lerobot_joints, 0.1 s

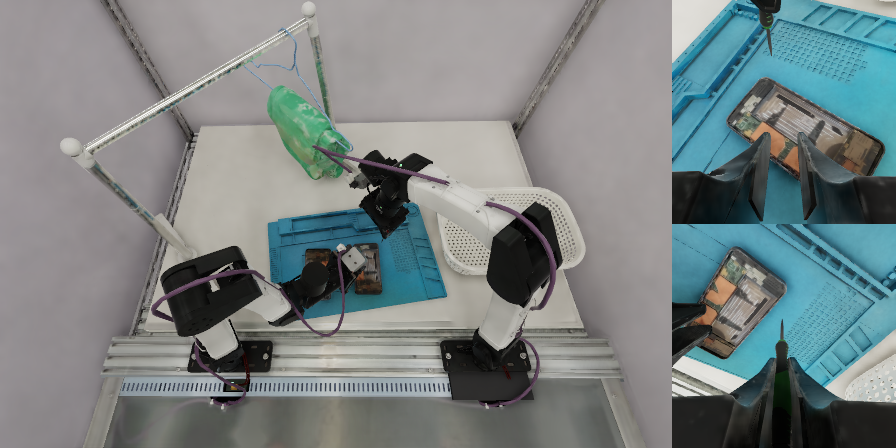R joints 38 105 88 -60 -1 -1, 282 -79 112, 15 15 -98, 64 -77 -2, 11. L joints -59 98 19 65 -9 5, 220 -15 52, 61 -75 -25, -79 -61 -11, 23. Camera -111 27 851, 49 2 -87, 0 -100 -2
{"right_j1.pos": 37.8, "right_j2.pos": 104.9, "right_j3.pos": 88.1, "right_j4.pos": -60.3, "right_j5.pos": -1.4, "right_j6.pos": -1.4, "right_grip.pos": 12, "left_j1.pos": -59.5, "left_j2.pos": 98.5, "left_j3.pos": 18.7, "left_j4.pos": 65.1, "left_j5.pos": -8.6, "left_j6.pos": 4.5, "left_grip.pos": 25}

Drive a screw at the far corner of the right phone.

{"right_j1.pos": 39.3, "right_j2.pos": 107.3, "right_j3.pos": 87.0, "right_j4.pos": -54.0, "right_j5.pos": -1.9, "right_j6.pos": -11.5, "right_grip.pos": 0, "left_j1.pos": -59.5, "left_j2.pos": 98.5, "left_j3.pos": 18.7, "left_j4.pos": 65.1, "left_j5.pos": -8.8, "left_j6.pos": 4.5, "left_grip.pos": 26}
